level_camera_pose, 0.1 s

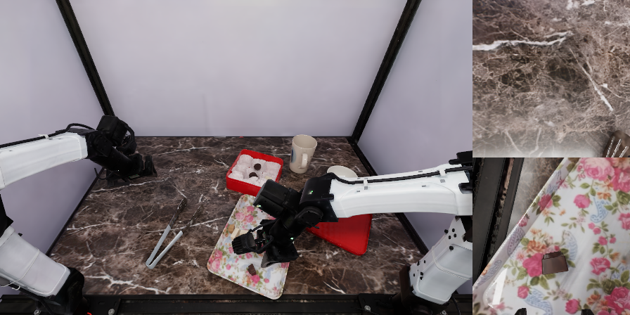R 71 579 277, -38 92 -10, -25 0 97, 35. L -312 535 518, 19 90 39, 96 -26 13, 95. Camera 658, 0 65 76, 100 0 0
R518645319462592490475500597035 L422634380519590539596474513095

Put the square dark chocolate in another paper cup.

R514649319460591491474498597044
